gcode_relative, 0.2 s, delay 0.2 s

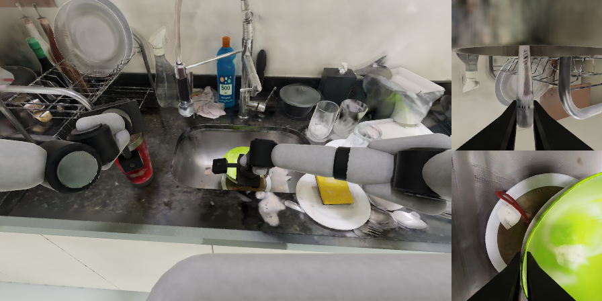R 497 6 -73, 21 12 -97, 98 -7 21, 5. L 475 314 224, 84 41 -35, -44 90 0, 15. Base. Camera 62 60 529, 69 1 -72, 0 -100 -1

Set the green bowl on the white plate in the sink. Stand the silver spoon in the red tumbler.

T1 G91 G1 X-0.1 Y0.3 Z-2.2 A0.0 B0.0 C0.0 S0.0
T2 G91 G1 X0.7 Y-0.1 Z-3.2 A0.0 B-0.2 C0.0 S0.0
